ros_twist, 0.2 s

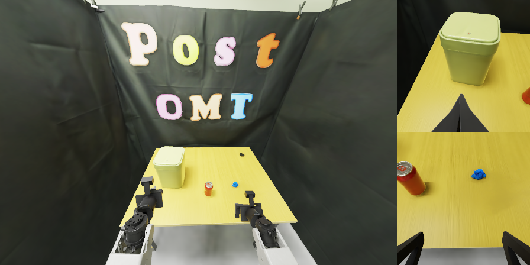R 476 -200 220, 77 0 -64, 0 -100 0, 90. L 473 269 375, 90 13 -43, 14 -99 0, 0. Base. Camera 151 58 894, 86 0 -52, 0 -100 1

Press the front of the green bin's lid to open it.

right_twist: {linear: {x: 0.000, y: 0.000, z: 0.000}, angular: {x: 0.00, y: 0.00, z: 0.00}}
right_gripper: {position: 0.089}
left_twist: {linear: {x: 0.000, y: 0.000, z: 0.000}, angular: {x: 0.00, y: 0.00, z: 0.00}}
left_gripper: {position: 0.000}
cmd_vel: {linear: {x: 0.041, y: -0.022}, angular: {z: 0.00}}
